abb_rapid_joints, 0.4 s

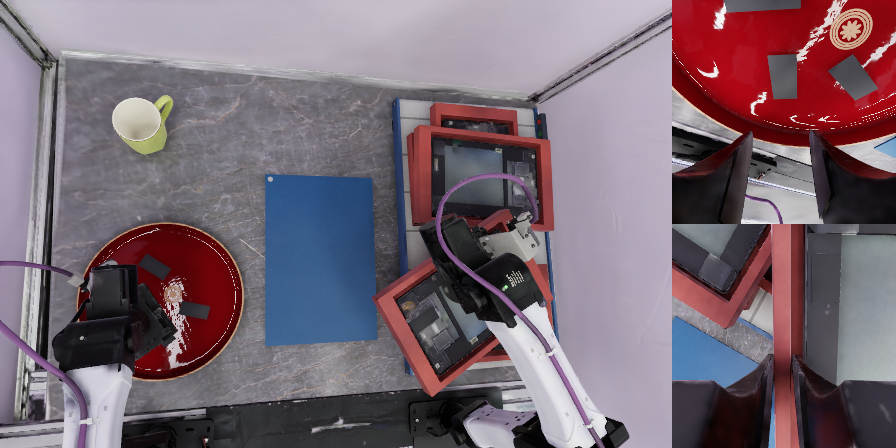R joints 26 105 103 -83 40 85, 351 -215 196, 36 -53 -77, -85 -52 -4, 13. L joints 6 82 57 -64 -2 -29, 207 313 84, 1 3 -100, 57 -82 -1, 44. Camera 307 171 900, 13 -23 -96, -1 -97 23
T_ROB_R: MoveAbsJ [26.5,104.7,103.1,-83.1,39.9,84.9], vmax, fine, tool0;
T_ROB_R: g_MoveTo 13.3;
T_ROB_L: MoveAbsJ [5.8,82.3,57.2,-64.1,-1.8,-28.8], vmax, fine, tool0;
T_ROB_L: g_MoveTo 44.1;

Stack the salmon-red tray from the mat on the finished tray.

T_ROB_R: MoveAbsJ [15.5,101.1,102.0,-87.8,43.6,88.0], vmax, fine, tool0;
T_ROB_R: g_MoveTo 0.0;
